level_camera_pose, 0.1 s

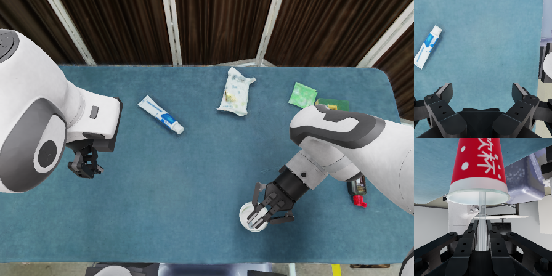R 133 719 49, -67 38 -63, 69 1 -73, 11. L -221 555 185, 3 100 0, -7 0 -100, 85. Camera 872, 1 93 36, 100 -1 0
R533680262433538437569501427011 L445639296503600500493500400085

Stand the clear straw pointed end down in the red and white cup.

R534681263436539434572500430011
